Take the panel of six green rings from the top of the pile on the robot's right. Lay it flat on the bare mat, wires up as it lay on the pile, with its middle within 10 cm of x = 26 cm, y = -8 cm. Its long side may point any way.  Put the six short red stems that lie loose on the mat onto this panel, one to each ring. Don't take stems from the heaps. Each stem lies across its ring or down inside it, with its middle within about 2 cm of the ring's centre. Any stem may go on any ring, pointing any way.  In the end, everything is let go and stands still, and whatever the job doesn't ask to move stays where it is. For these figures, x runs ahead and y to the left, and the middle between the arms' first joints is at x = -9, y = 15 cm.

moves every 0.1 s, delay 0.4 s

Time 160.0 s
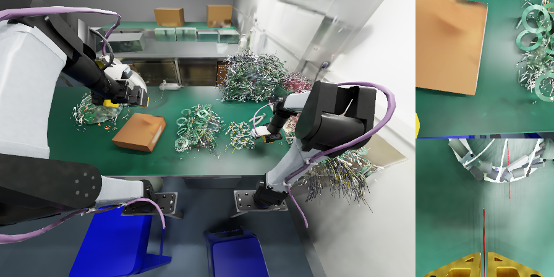C553 R583632343500600500486500599001 L434568339503589545600498497093

R473493515497506501500
R477491513498505501500
R481489510498505500500
R484488508499504500500
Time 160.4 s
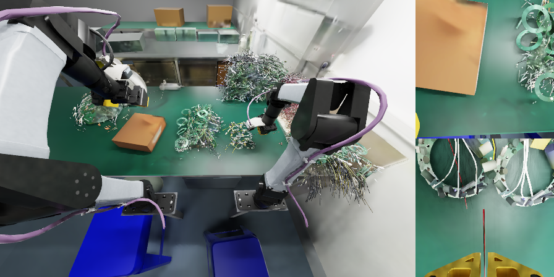C553 R574626351500600502486498599001 L434568339503589545600498497093

R485488506498503500500
R487489504498502500500
R488489504
R489489503
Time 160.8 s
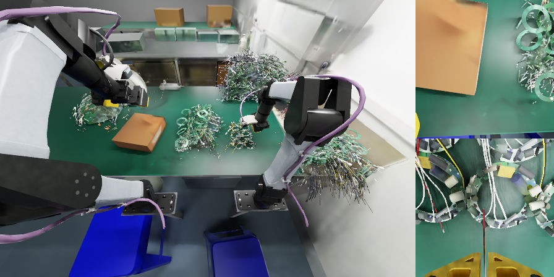C553 R568627356500600500489500599001 L434568339503589545600498497093

R488488503499502500500
R489488503
R491488501
R493488500
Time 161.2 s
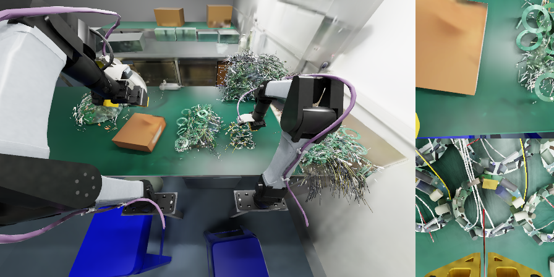C553 R566628359500600500491500600001 L434568339503589545600498497093

R494487499
R494487499
R494487499
R494487498
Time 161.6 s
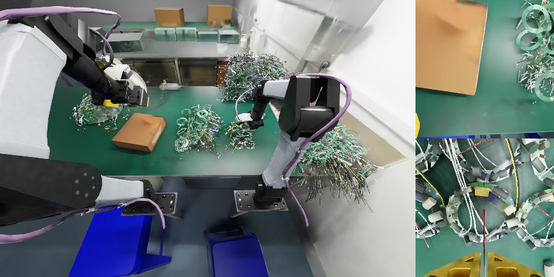C553 R564628360500600500492500600001 L434568339503589545600498497093

R495490498
R497494496
R499496496
R500497498
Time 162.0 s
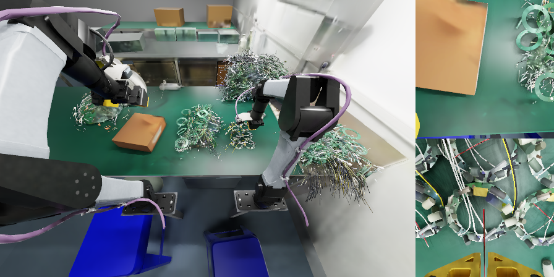C553 R564627361500600501492499600001 L434568339503589545600498497093

R500497500
R500497502
R500497502
R500497502
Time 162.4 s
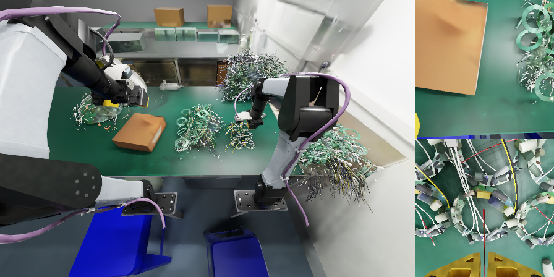C553 R563626360500600498493502600001 L434568339503589545600498497093

R500498501
R500498501
R500498501
R500498501
R500498501
R501498501
R501503500501492500500
R500508499501484500500
R500512498501477500500
R500517497501473500500
R500523499501478500500
R501527501502485500500
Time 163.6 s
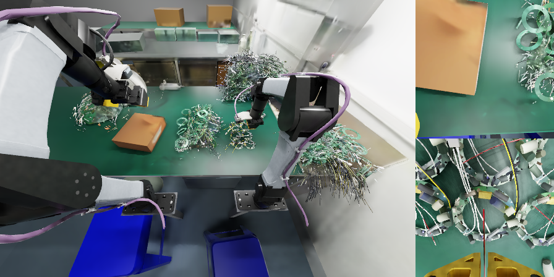C553 R563625360500600498490502600001 L434568339503589545600498497093

R501526503502491500500
R501526503502495500500
R500521503501496500500
R500518501
